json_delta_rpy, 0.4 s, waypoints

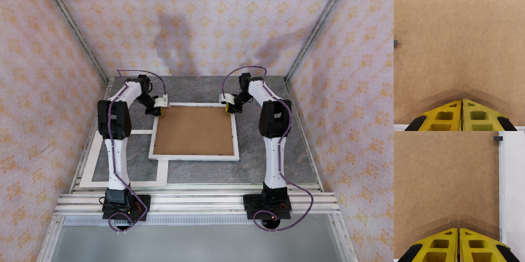R 480 -173 31, 3 47 -88, 100 -4 1, 0. L 463 196 33, 0 -44 -90, -100 3 -1, 0. Camera -112 3 852, 49 0 -87, 0 -100 0

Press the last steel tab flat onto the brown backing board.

{"right": {"position": {"x": -6.1, "y": -19.0, "z": 17.4}, "rotation": {"roll": -2.9, "pitch": 2.2, "yaw": 0.2}}, "left": {"position": {"x": -7.6, "y": 12.6, "z": 15.3}, "rotation": {"roll": 2.1, "pitch": 3.0, "yaw": -0.3}}}
